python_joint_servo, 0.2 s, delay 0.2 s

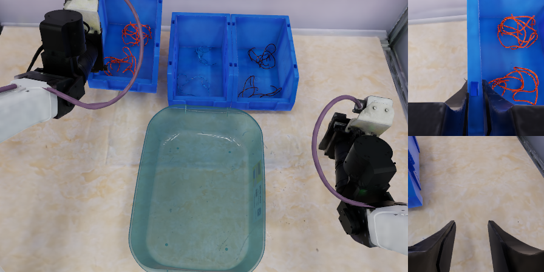R joints 8 81 18 53 22 3, 370 -311 112, 95 -24 -19, -24 -97 3, 41. L joints -12 108 70 16 -13 1, 540 230 154, 93 2 -36, -1 -100 -10, 11. Camera -3 4 725, 49 -3 -87, 0 -100 3
right.servo_j([0.148, 1.422, 0.310, 0.919, 0.393, 0.044])
right.gripper.move(0.041)
left.servo_j([-0.202, 1.880, 1.229, 0.280, -0.223, 0.022])
left.gripper.move(0.011)

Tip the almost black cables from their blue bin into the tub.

right.servo_j([0.214, 1.451, 0.620, 0.534, 0.295, 0.109])
right.gripper.move(0.040)
left.servo_j([-0.277, 1.577, 1.061, 0.137, -0.417, 0.252])
left.gripper.move(0.000)
